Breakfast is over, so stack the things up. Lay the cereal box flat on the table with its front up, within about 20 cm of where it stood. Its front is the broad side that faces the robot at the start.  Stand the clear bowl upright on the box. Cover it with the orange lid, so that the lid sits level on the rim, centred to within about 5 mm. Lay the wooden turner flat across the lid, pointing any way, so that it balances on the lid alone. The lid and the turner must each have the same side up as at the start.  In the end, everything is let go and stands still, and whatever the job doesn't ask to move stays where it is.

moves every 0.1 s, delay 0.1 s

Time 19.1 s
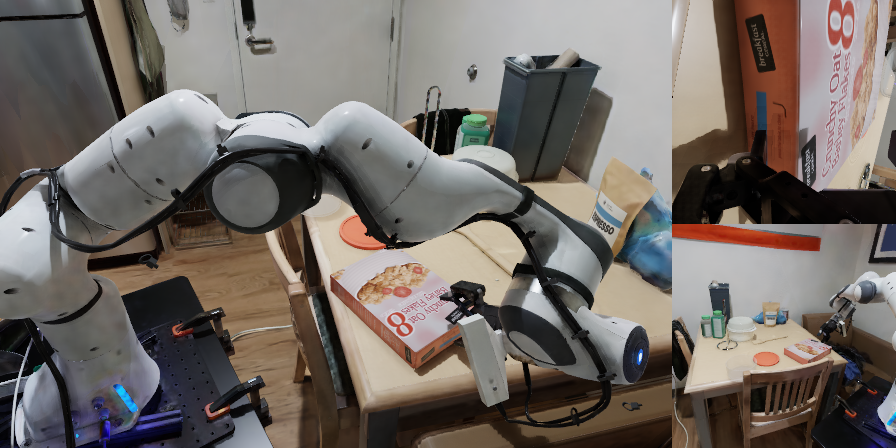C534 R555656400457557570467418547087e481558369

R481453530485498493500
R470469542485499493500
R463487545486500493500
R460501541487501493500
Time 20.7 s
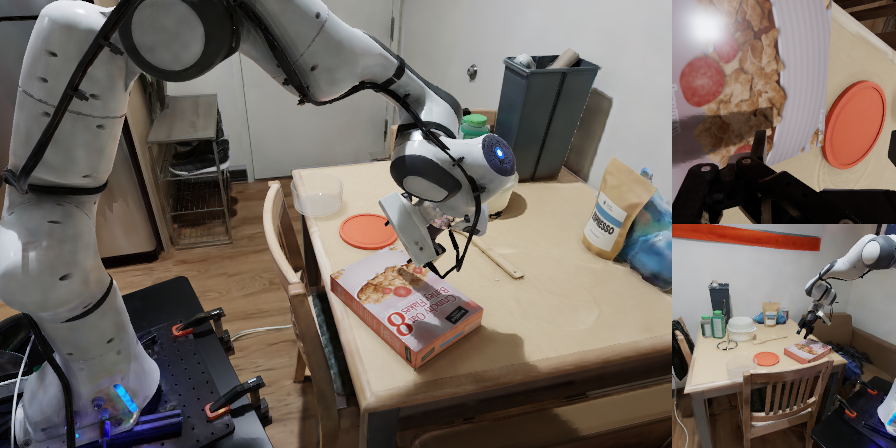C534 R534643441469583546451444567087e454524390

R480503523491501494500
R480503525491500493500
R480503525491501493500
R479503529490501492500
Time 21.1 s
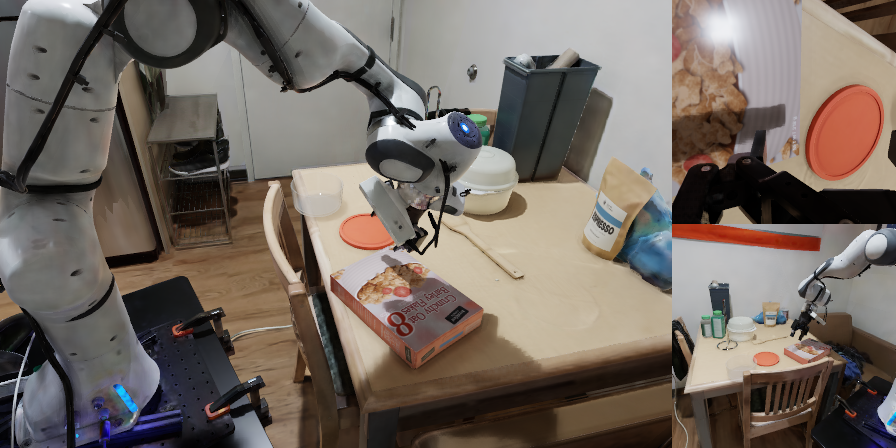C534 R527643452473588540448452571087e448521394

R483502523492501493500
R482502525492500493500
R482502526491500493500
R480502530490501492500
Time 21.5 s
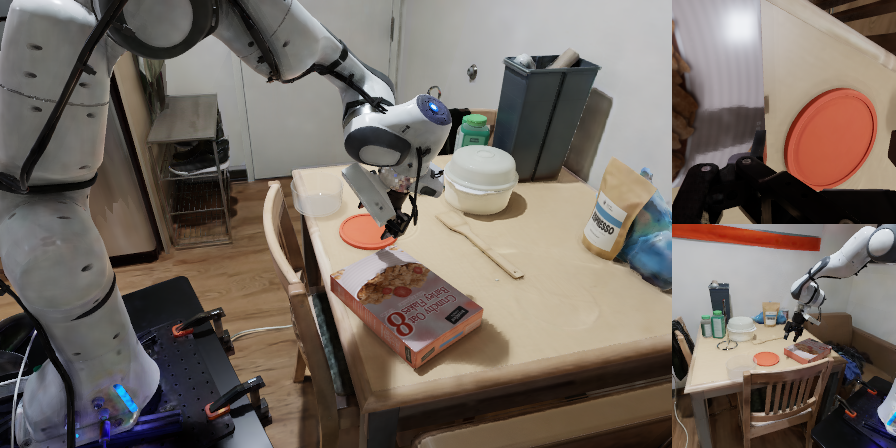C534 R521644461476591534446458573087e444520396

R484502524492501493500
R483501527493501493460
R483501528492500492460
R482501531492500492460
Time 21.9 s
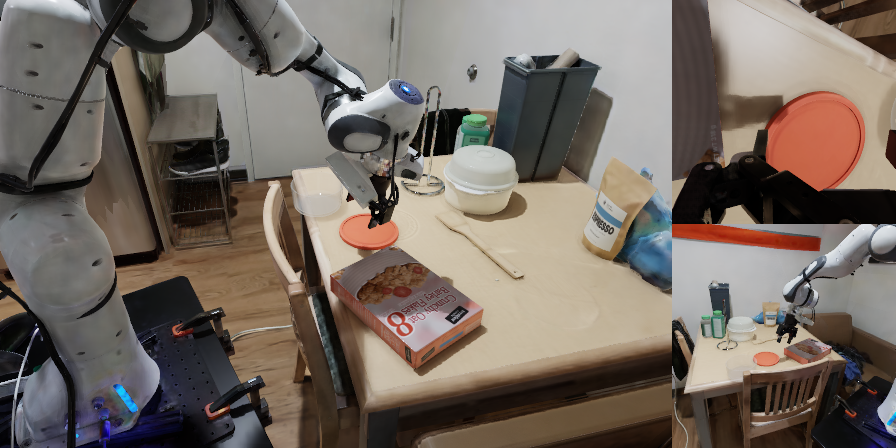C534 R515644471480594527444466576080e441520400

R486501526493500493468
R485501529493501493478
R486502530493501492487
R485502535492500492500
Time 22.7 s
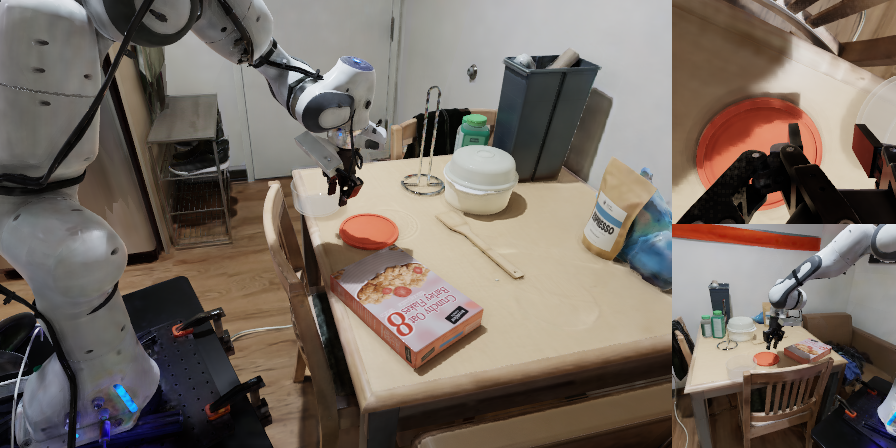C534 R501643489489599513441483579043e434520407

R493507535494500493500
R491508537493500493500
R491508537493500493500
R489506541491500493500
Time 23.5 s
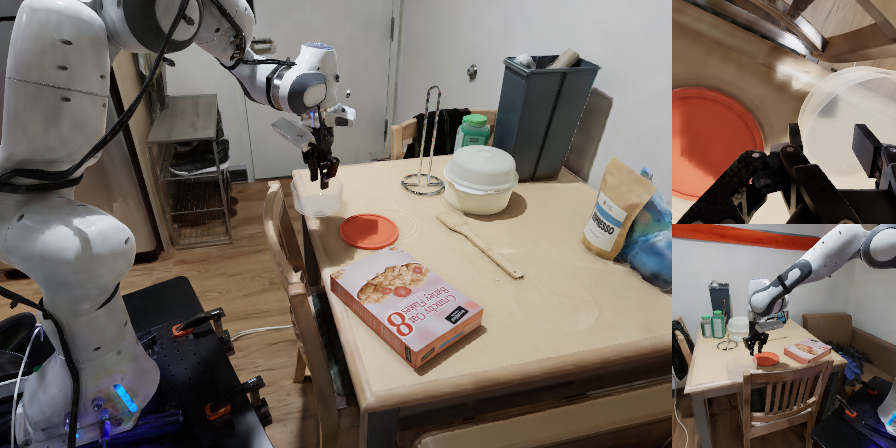C534 R490644508498600502439497579043e430525418

R493506535493500493500
R492507538493500493500
R492507539492500493500
R492507540492500493500
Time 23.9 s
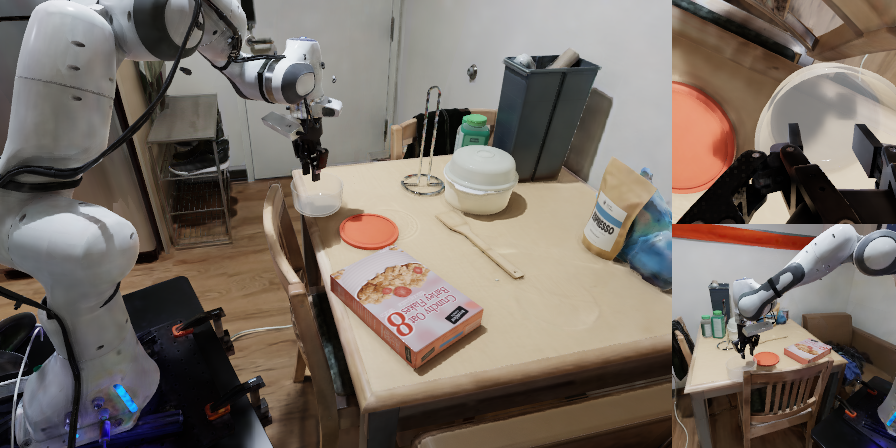C534 R483644519503600495439506579043e428531425

R491507541494500494500
R493508539496500495500
R497508532497500496500
R499507527498500497500
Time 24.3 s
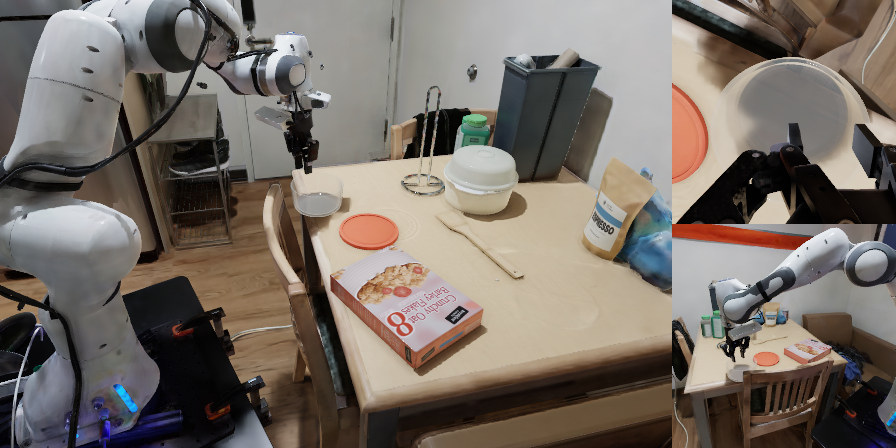C534 R478645528505599491439510579043e427537431

R500507523499500497500
R500506520499500497500
R500506516
R499506514
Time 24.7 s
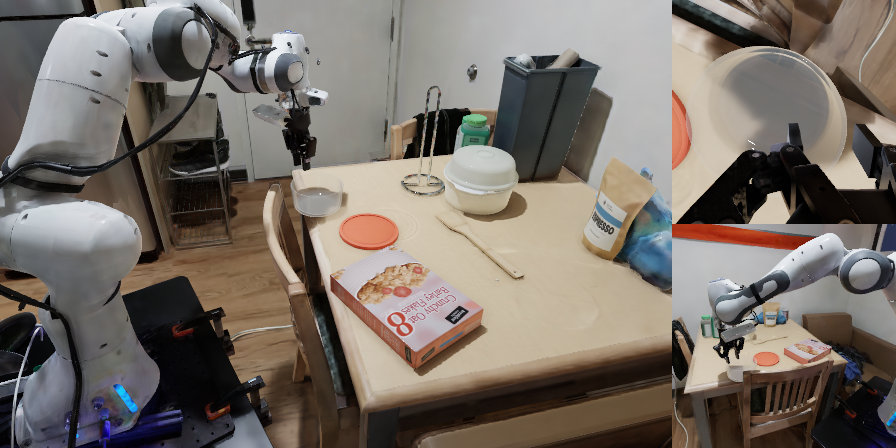C534 R477645534506599491439511579043e427541435

R499506513
R499506513
R499506511
R499506511
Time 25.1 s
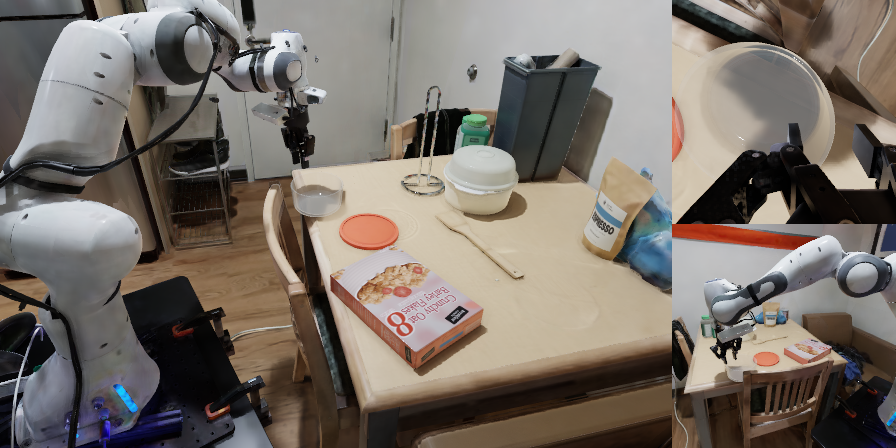C534 R476645536506599491439511579043e426543436

R498506512
R499506510
R500506508
R501507506
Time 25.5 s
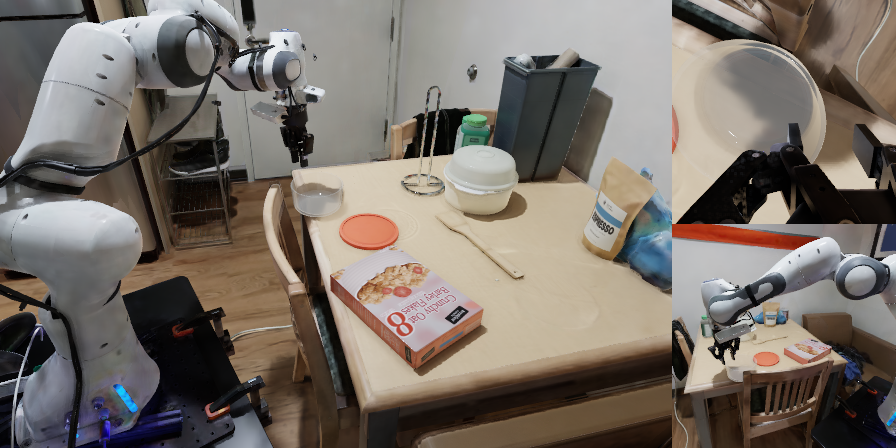C534 R475645538506599491439511579043e426544437

R501506505
R501506505
R501506504
R501505504
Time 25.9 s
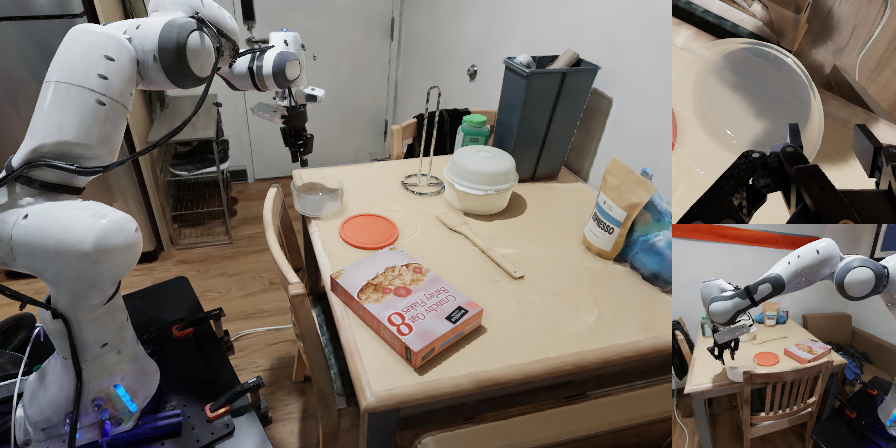C534 R475645539507599490440512579043e426545438

R501504503
R501502502
hold
hold
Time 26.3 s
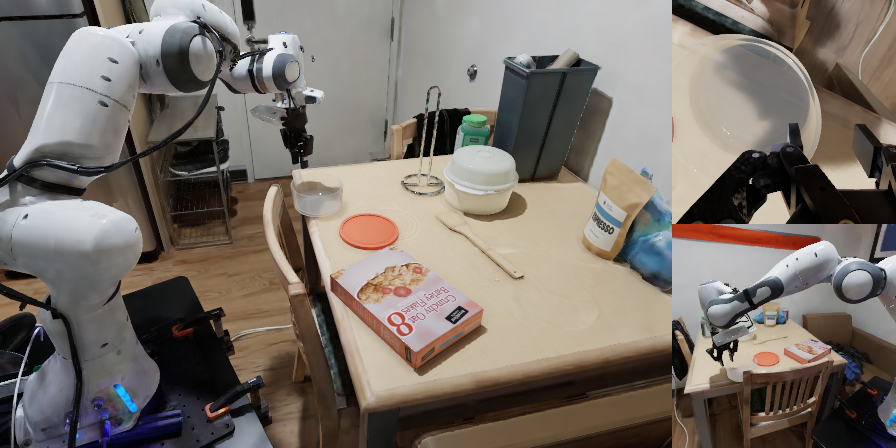C534 R475647539508599490440513579043e426547438

hold
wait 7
R501511498
R502520497
R503522497
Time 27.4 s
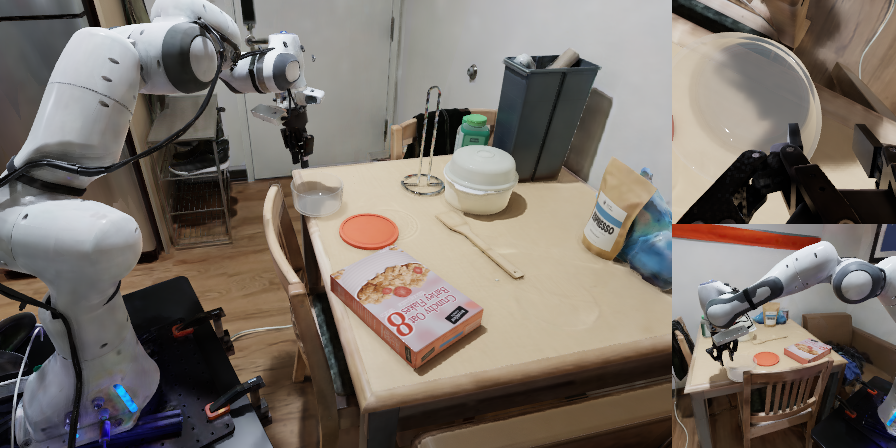C534 R476647539508599489440513579043e427547439

R504526499
R504525501
R504521502
R503518502
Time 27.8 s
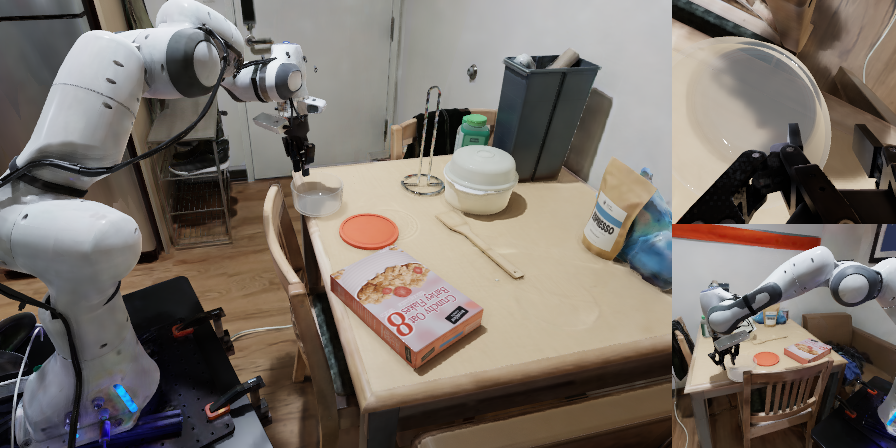C534 R476654538507599488440514579043e428549440

R503515502
R503513502
R503513502
R503513502
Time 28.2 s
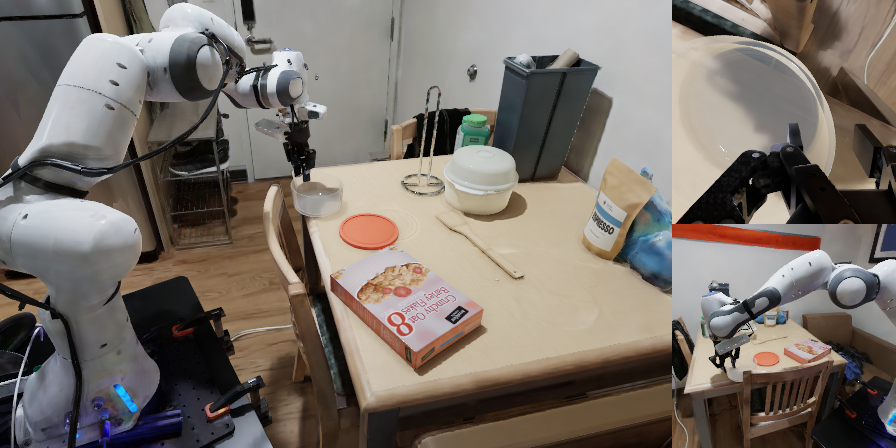C534 R477657538507599488440514579043e428551440

R503512502
R503512502
R502509502
R502507502
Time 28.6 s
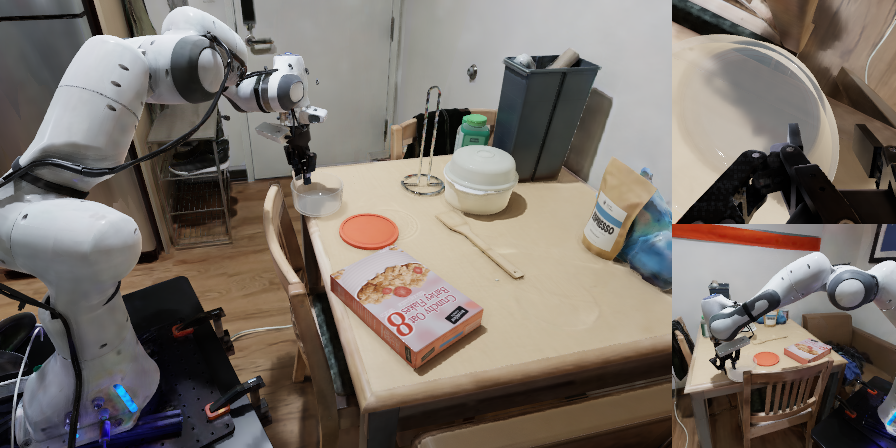C534 R477660538507599488440514579043e428552441

R502505502
R502504502
R502504502
R501503501
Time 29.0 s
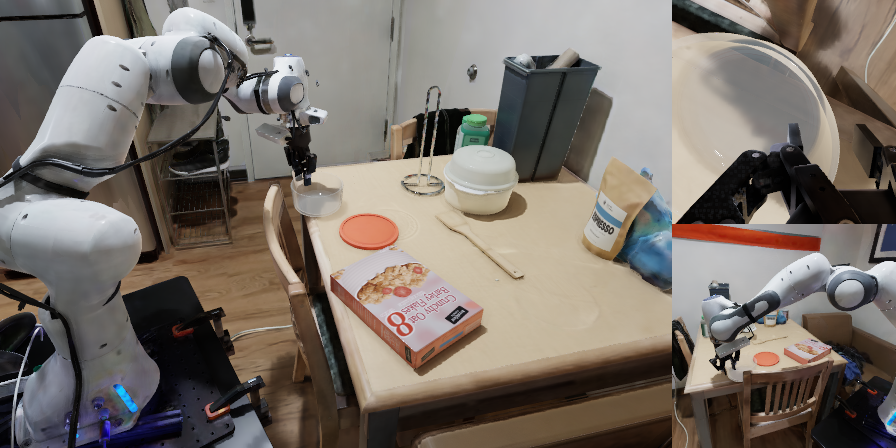C534 R477660538507599489440513579043e428552441

R501502500501499500460
R500501500500499500460
R500500500500499500460
R500499500500499500469
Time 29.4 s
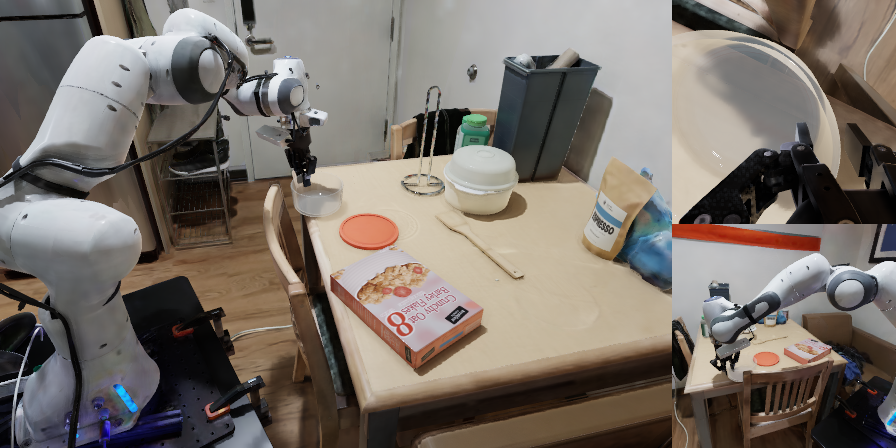C534 R478661538508599490440513579027e428552441

R500499500500499500478
R500499500500499500487
R500499500500499500491
R500499500500500500491
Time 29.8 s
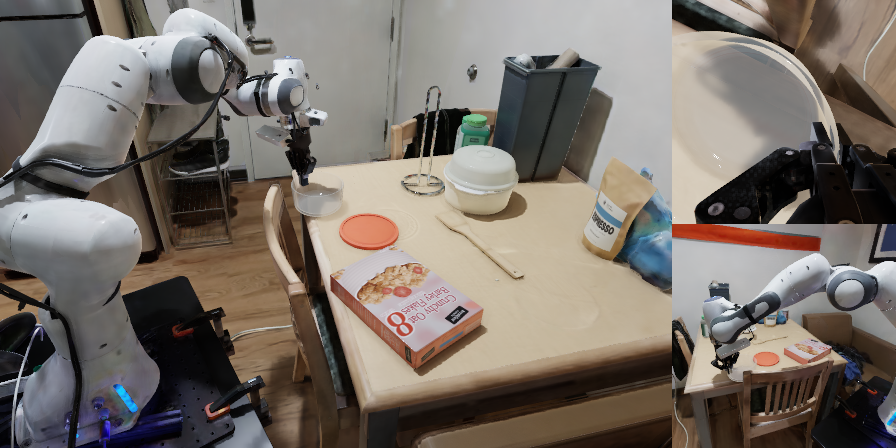C534 R478661538508599490439513578009e428552441

R500499500500500500491
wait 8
R501484498
R501468496
R507454481500495501491
R512442464500489501491
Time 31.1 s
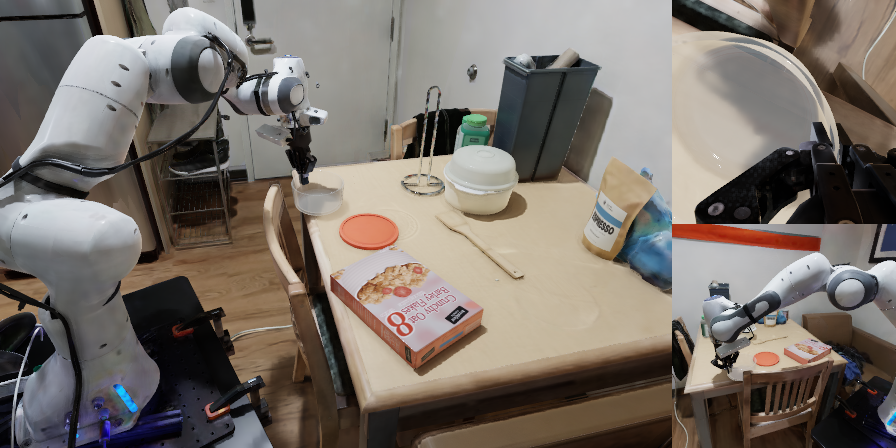C534 R478659539508599491439512578009e428550440

R515448450499486501491
R514458442499485501491
R511469441499485501491
R504481455500489501491
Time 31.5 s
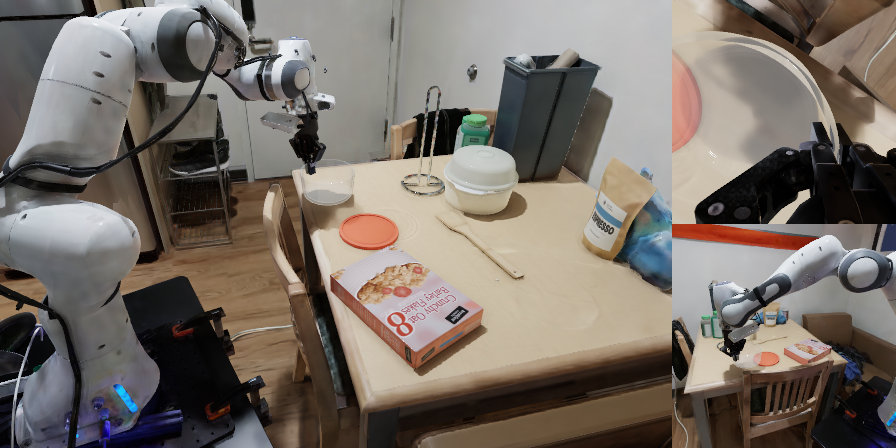C534 R485646526509599492428512568009e429538431

R504487457500489501491
R506489458501488501491
R510489454501486500491
R509488463501490500491
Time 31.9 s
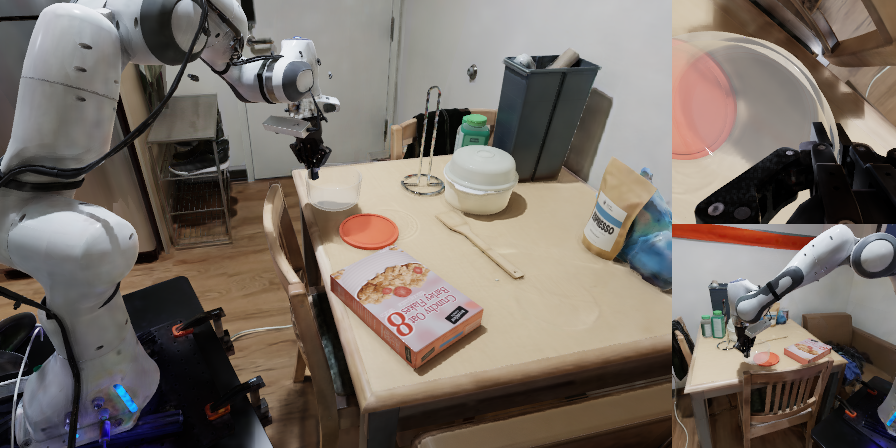C534 R487645516508599492421511560009e429530424

R510487461502489500491
R511487460502488500491
R513487456502486500491
R510488465502490499491
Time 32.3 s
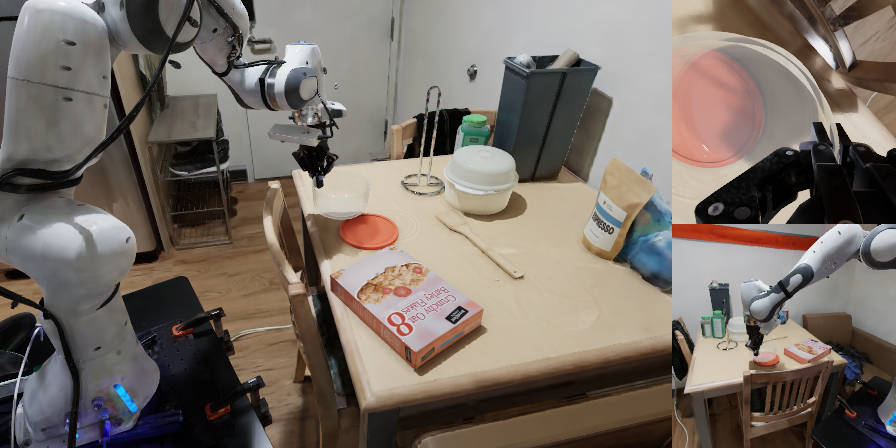C534 R491645503508599493413510549009e430524417

R511487463502490499491
R512487462502488499491
R514488458502486499491
R512487467502490499491
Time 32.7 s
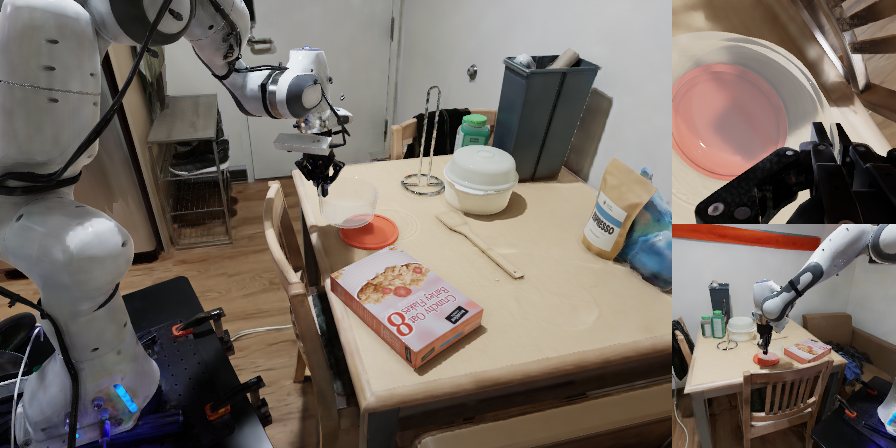C534 R494645493508599494409510540009e430521411

R513487465502490499491
R514487464502489499491
R516487460503487499491
R514487469503490499491
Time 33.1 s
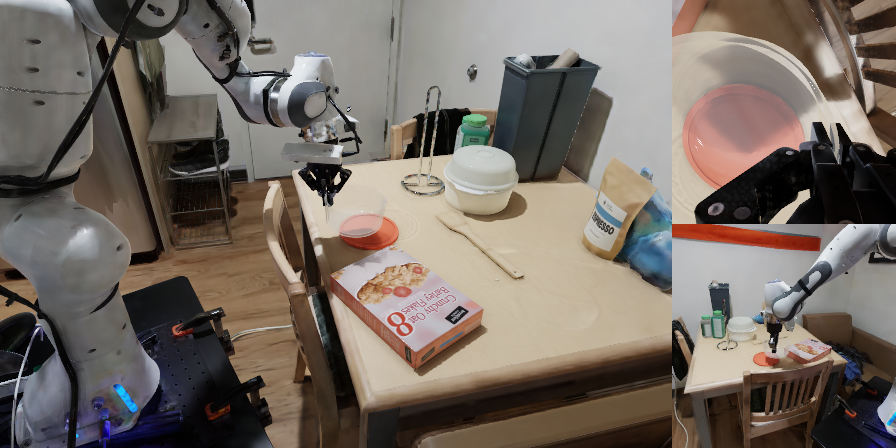C534 R498645481508600495404509527009e430517405

R515486467503490498491
R515486465503488498491
R517486461503487498491
R515486469502490498491
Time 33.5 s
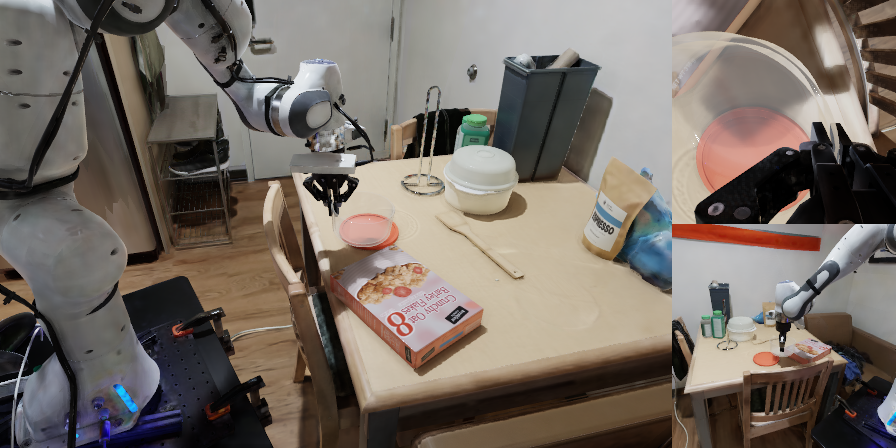C534 R501645470508600497402509515009e430514399

R516485467502490498491
R518485466503489498491
R520486461503487497491
R518486469503491498491
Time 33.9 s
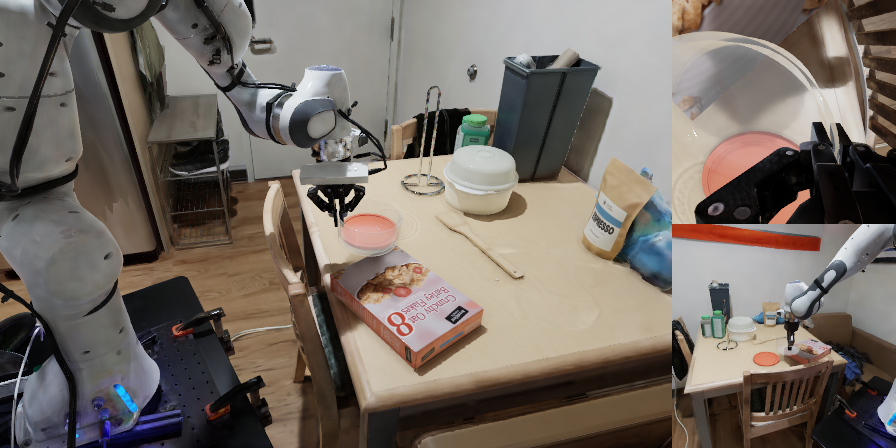C534 R505645459509600498400509503009e429512394

R518486467503491498491
R519485466503489498491
R521485462504488497491
R518485471504491498491
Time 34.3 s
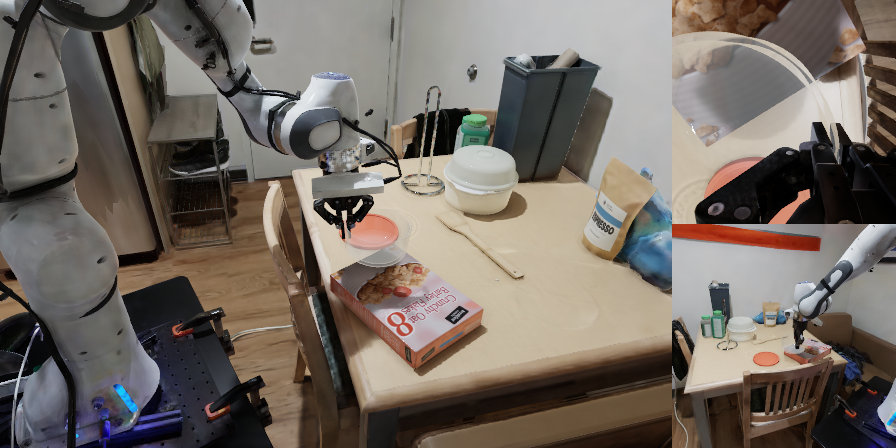C534 R508645449509600498401509493009e428511390

R518485469504491498491
R518485468504490498491
R521485464504488498491
R518486472504492498491
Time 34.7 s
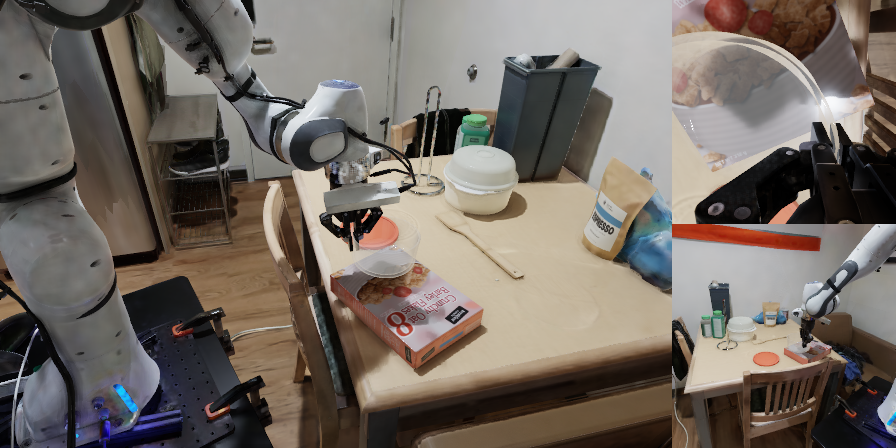C534 R512645436509600499403509479009e428510386

R519486470504492497491
R520486470505491497491
R519487474505492497491
R519488474505493497491
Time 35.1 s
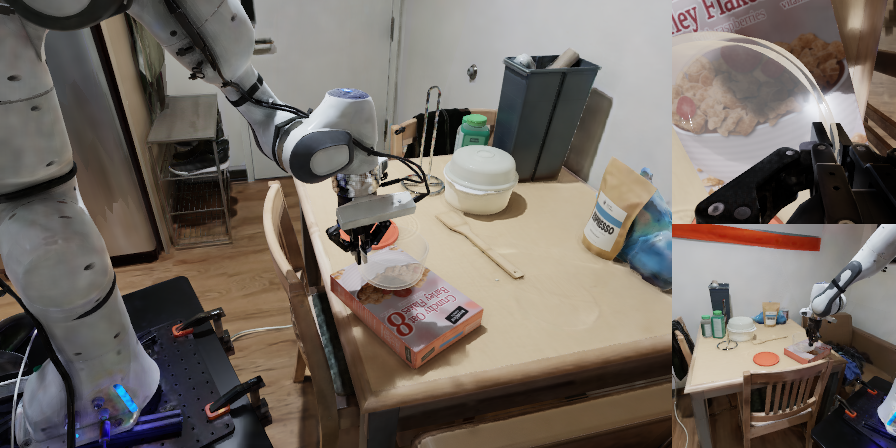C534 R515646427509600500405509470009e428509383

R519490477504494497491
R516490483504496497491
R515492487504498497491
R515494490504500497491
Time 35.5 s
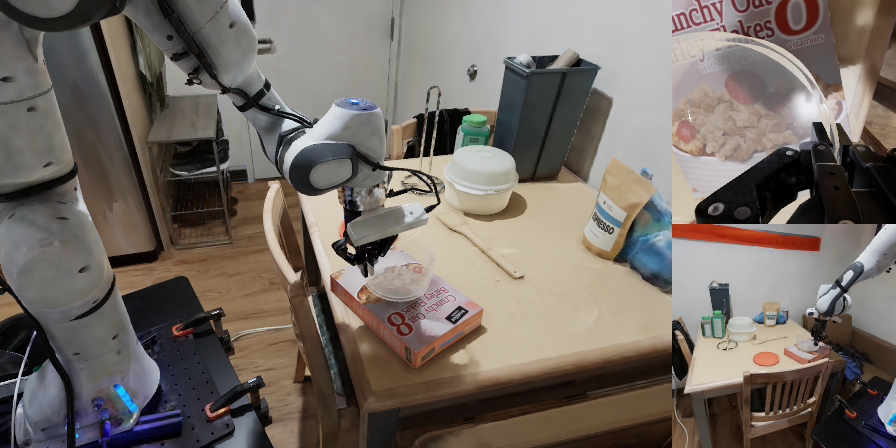C534 R518647419509600502408509462009e428509381

R514494493504501497491
R514496496504502498491
R515497498503503498491
R515498500503503498491
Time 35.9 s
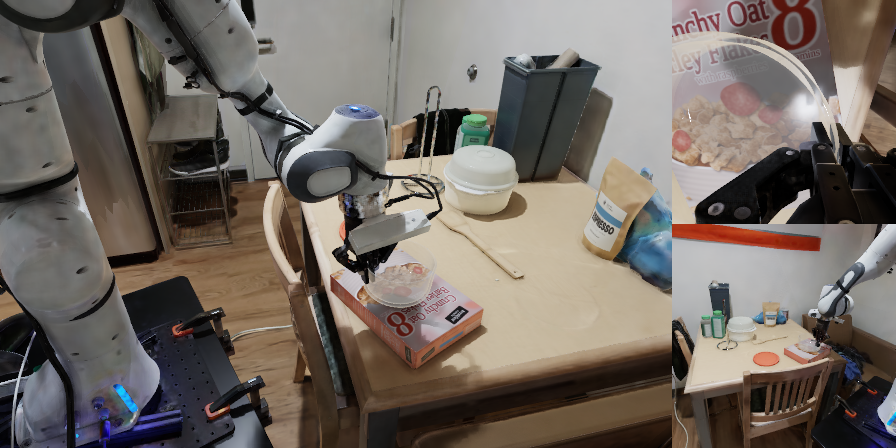C534 R518648416509600502408509461009e428509381

R516499501503502497491
R516500501503502497491
R515500501503502497491
R514501501503503498491
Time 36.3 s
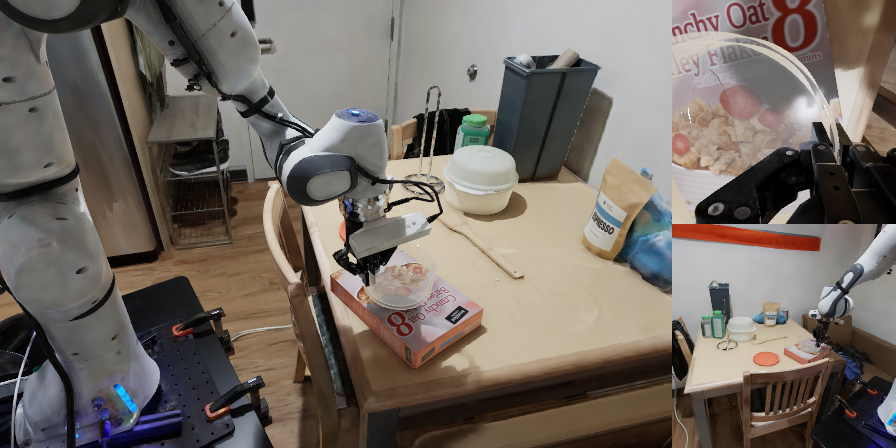C534 R518649416510599503408510461009e429510381

R514500501502503498491
R514500501502503498491
R514499501502503498491
R514499501502503498491
R514499501502503498491
R514499501502503498491
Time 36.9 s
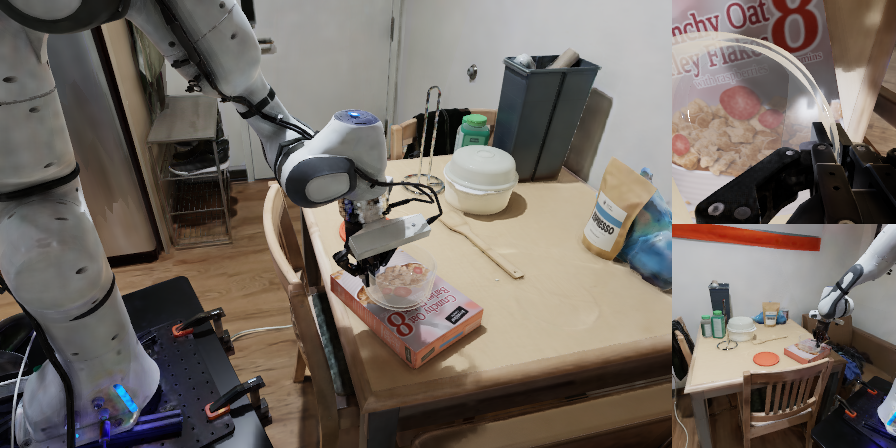C534 R518649416510599503408511462009e429510381

R513499501502502499528
R511499501501501499528
R509498501500500499528
R504500500500500500518
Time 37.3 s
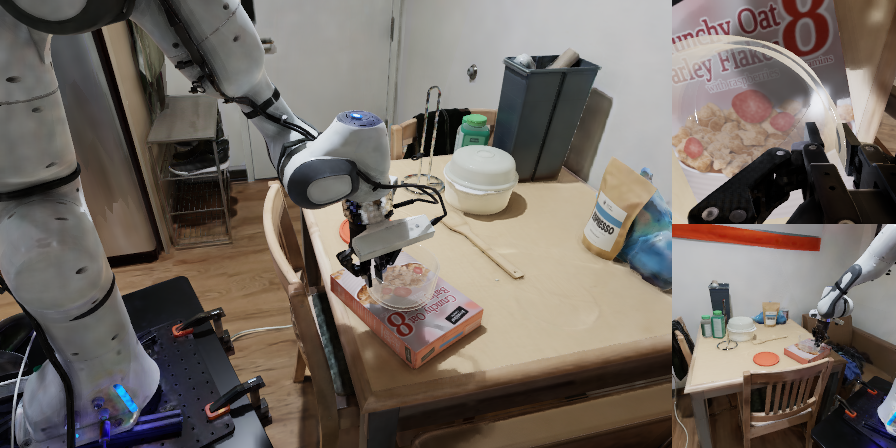C534 R521649416512599505408513464023e430510382

R499501500500500501509
R496501500
R495501500
R495501500
